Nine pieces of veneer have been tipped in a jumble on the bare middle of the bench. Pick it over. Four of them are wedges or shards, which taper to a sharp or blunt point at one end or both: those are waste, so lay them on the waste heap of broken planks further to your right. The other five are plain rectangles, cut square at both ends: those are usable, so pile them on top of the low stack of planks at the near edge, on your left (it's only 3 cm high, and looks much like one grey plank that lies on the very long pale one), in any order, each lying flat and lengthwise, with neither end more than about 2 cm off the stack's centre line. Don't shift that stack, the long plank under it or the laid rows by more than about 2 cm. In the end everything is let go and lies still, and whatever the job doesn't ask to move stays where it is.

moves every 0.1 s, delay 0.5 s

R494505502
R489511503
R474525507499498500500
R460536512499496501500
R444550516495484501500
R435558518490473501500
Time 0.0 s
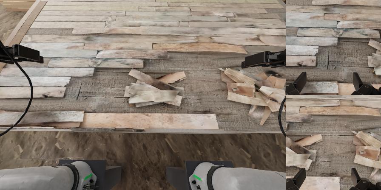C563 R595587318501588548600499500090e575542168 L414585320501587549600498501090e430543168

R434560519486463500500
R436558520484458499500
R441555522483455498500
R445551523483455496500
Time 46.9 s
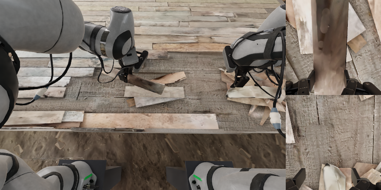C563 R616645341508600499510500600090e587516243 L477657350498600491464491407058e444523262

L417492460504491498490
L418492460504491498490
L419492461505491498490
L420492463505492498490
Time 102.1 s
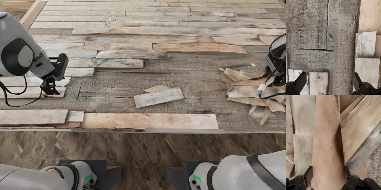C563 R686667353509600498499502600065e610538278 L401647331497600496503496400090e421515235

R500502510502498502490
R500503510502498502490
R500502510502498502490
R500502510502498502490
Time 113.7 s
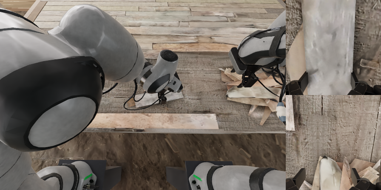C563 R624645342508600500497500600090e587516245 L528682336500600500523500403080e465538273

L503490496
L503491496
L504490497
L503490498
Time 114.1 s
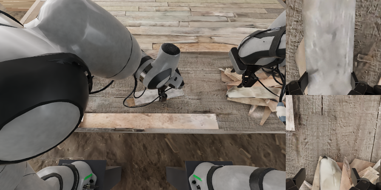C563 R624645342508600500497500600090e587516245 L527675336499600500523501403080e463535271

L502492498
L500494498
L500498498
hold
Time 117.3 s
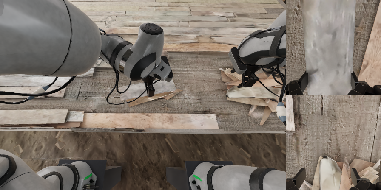C563 R624645342508600500497500600090e587516244 L503656332500600497520497402080e446521255

L409492475503504499490
L409492476503505500490
L408493476504505501490
L409493477503505501490
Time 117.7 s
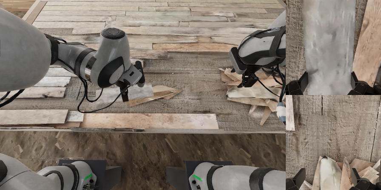C563 R624645342508600500497500600090e587516244 L474656325499600496516496401080e435516244

L410493477503505501490
L411493478503505501490
L411493477503505501490
L412493477502505501490
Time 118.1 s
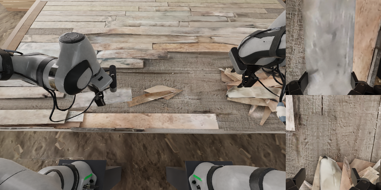C563 R623645341508600500497500600090e587516244 L447656319500600495513495401080e427515233

L412494477502505501490
L413494477502504502490
L413494478501504502490
L412493481501504502490
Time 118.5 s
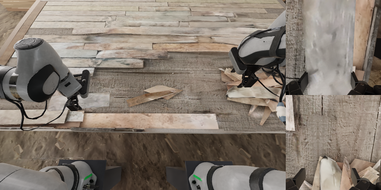C563 R623645341508600500497500600090e587516244 L419656313499600495509495400080e421515224

L411496484501503502490
L409500484500502503490
L419516486499501504490
L428530489497501505490
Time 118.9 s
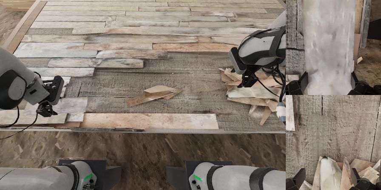C563 R623645341508600500497500600090e587516244 L393656306500600496505496400080e419516219

L450541495496501505490
L468546499496501504490
L481540503495501504490
L487532505496501504490
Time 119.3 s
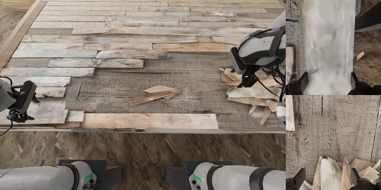C563 R623645341508600500497500600090e587516244 L369654300502600500504500400080e416516220

L488521505497501504490
L489513505498501503490
L491507504
L492504504
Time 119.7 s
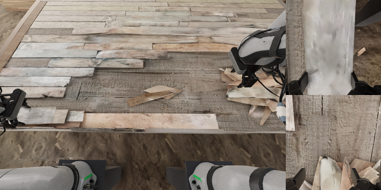C563 R623645341508600500497500600090e587516244 L359665297501600500504500400080e414516234

L494503505
L494503505
L495503505
L495503505
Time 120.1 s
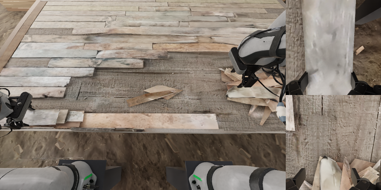C563 R623645341508600500497500600090e587516244 L358671297499600497503497400080e413517245

L495503505
L495502505
L495502505
L495502504
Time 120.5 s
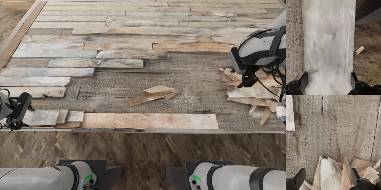C563 R623645341508600500497500600090e587516244 L358671297500600497503497400080e413517246

L496502502499500502514
L497502501499500501510
L499501499500499500510
L500499499
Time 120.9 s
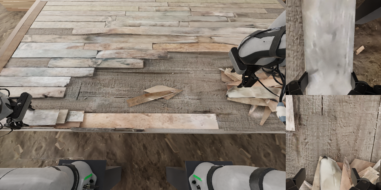C563 R623645341508600500497500600090e587516244 L357671298499600497503497400080e414518247

hold
L501498499
L501498499
L501498499
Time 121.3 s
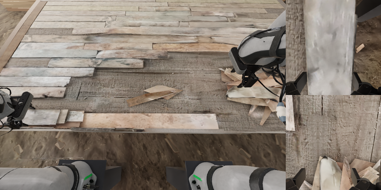C563 R623645341508600500497500600090e587516244 L356672299497600496502496400090e414518249

L501499500
L502499500
L502499500
L502499500
L502499500
L502499500
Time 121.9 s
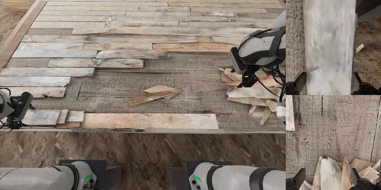C563 R623645341508600500497500600090e587516244 L356672299497600496503496400090e414518249

L502499500
L502499500
L502499500
L502499500
L502499500
L502499500
L502499500
L502499500
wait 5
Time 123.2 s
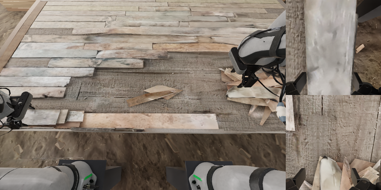C563 R623645341508600500497500600090e587516244 L356672299498600497503497400090e414518249

hold
R492501499 L499494499
R484502499 L499487499
R462505498 L501469500
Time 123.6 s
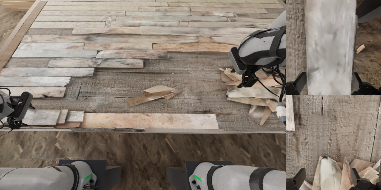C563 R623645341508600500497500600090e586516244 L357672299498600497503497400090e414518247

R444506497 L504453502
R423508496500500501500 L518441515
R411509495500498501500 L532436526
R406510494499496501500 L549448538
R406510494499495501500 L559464544
R407511494499494501500 L563480546498499503500
R408511495498494501500 L566492547497499504500
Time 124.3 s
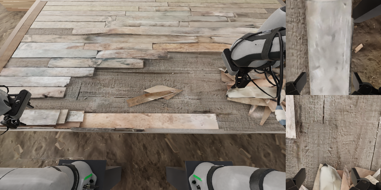C563 R610647341507600500495501600090e584516243 L358664300498600496502496400090e414517237

R408512496498493501500 L562498545496499503500
R408513498498493502500 L557499543496498502500
R407516499497493502500 L544501537496498502500
R405519502496493502500 L533503533496498502500
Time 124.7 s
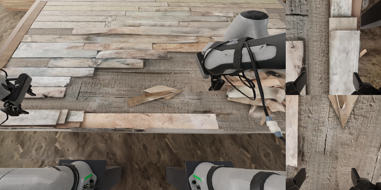C563 R581650339505600499487502599090e580516242 L374649312500600500502500400090e416516223

R403521505496494501500 L522505526495497503500
R401523506495495501500 L515507521495497503500
R408529506495497501500 L507507515495497503500
R416535506496498500500 L503508511496497502500
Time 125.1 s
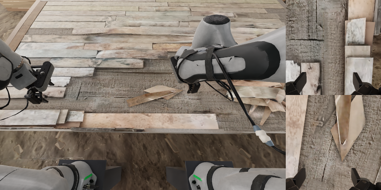C563 R553651335504600499476502597090e576516243 L394646323500600501500501400090e417516225

R439543507496500499500 L500508508496497502500
R459550508 L500508507496497502500
R478547510 L500507507496498502500
R490541511 L500507507496498502500
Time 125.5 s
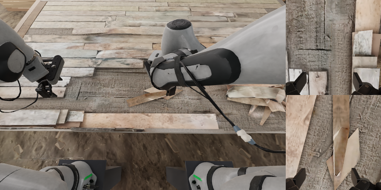C563 R525654333502600497468503595090e570518250 L400645329499600500500500400090e418515228

R495528511 L500508507496498502500
R497517511 L500508505497499502500
R497510510 L500507503497499502500
R498508510 L500505500
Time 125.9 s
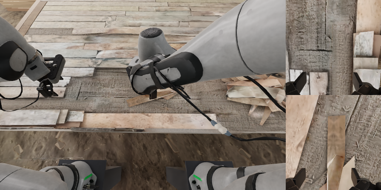C563 R510664331501600494466506594090e565523260 L400645329500600500501500400090e419515230

R498508507
R498508504 L499498498
R498506502 L500496498
R499503501 L500496498
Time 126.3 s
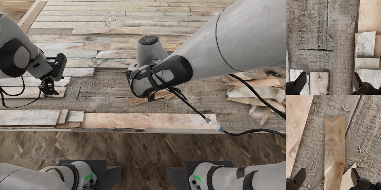C563 R509669332501600493467507594090e563525266 L401647331498600497502497400090e419515233

L500497497
R501498499 L500497497
R501497499 L500497497
R502497498 L500497497
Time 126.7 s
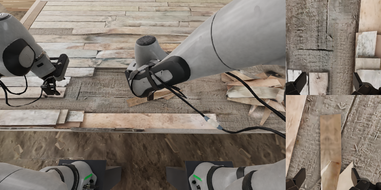C563 R509671334503600494468507594090e563527268 L401648331497600496503496400090e420515236

R502497498 L500497497
R502497498 L500498497
R502497498 L500499497
R502497498 L500501497
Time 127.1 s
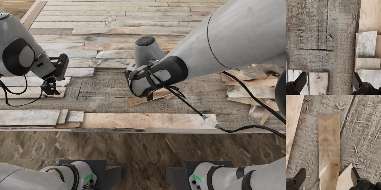C563 R508672335503600494468507595090e562527269 L401648331497600496503496400090e420515236

R502497498 L500501497
R502497498
R502498498
R502498498
R502499497 L499501502
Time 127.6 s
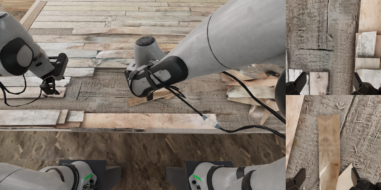C563 R508672335503600494468507595090e562527269 L401647331498600496503496400090e420515235

R502500497 L499500502
R501500498 L499500502
L499500502
L499500502
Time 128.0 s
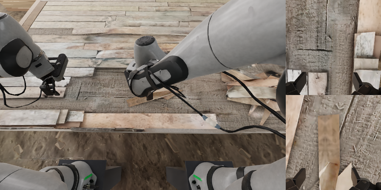C563 R508671335503600494468507595090e562527268 L401647330498600496503496400090e420515234

L499500502
R499507500501500501479 L499500502
R498514499502499501479 L499500502
R497522499503499502480 L499501501
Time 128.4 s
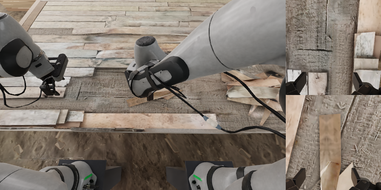C563 R509671334503600494468507594090e562527268 L401647330498600496503496400090e420515234

R495529499504500503500 L499501501
R494529500503500503500
R494528502
R494523504
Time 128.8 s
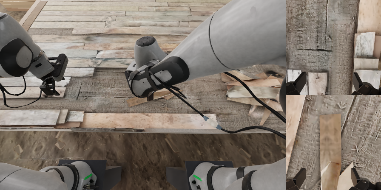C563 R509672334503600494468507594073e562527268 L401647330498600496503496400090e420515234

R494519506
R494516506
R494514507
R494513507
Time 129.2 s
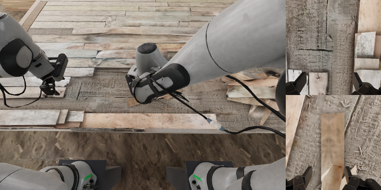C563 R509676332502600497466504594069e562528269 L401647331498600497503497400090e420515234

R494513507
R494513507
R493513507
R493512506
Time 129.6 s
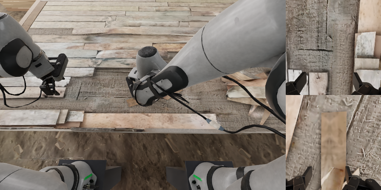C563 R509679332502600497466504594069e561529271 L401647331498600497503497400090e420515234

R493512506
R494512507
R494511507
R495511506
R495508505
R496504504500501500471
R498500503500500500471
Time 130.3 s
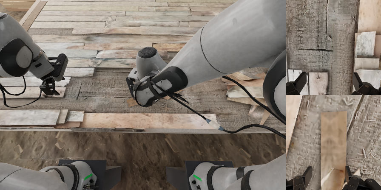C563 R509679332502600497466503594069e561529271 L401647331498600497503497400090e420515234

R499498502501500500472
R500500500
R500500500500500500504
R500498500
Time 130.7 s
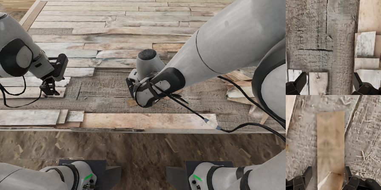C563 R508682333501600497467503594068e560531273 L401647331498600497503497400090e420515234

hold
R501498499500500500487
R501498498500500500486
R501498498500500500487
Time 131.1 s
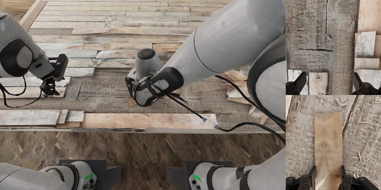C563 R507682334501600498467502594050e560531274 L401647331497600496503497400090e420515234

R501498498500500500490
R501498498500500500490
R501498498500500500490
R501498498
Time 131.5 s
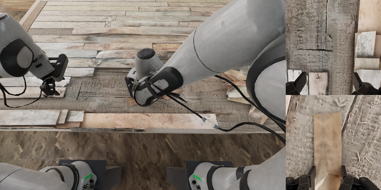C563 R507682334500600498467502594050e560532274 L401648331497600496503496400090e420515235

R501498498
R501498498
R501498498
R501492498
R501485498
R501474498
R502463497
R502463496
R503467495
R504478494
R505488493
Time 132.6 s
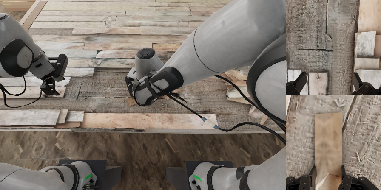C563 R507681335500600499467501594050e560531273 L401648331497600496503496400090e420515235

R505494493497500501490
R504496493497500501490
R503496494497499501490
R502495495497499501490
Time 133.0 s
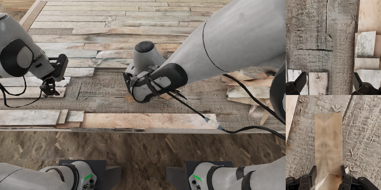C563 R506672336501600501467500595050e561528269 L401648331497600496503496400090e420515235

R502495496
R502495498
R501497499
hold
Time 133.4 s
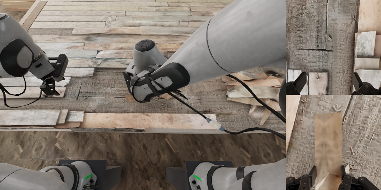C563 R507672335501600500468501595050e562527267 L401647331497600496503497400090e420515235

hold
hold
hold
hold
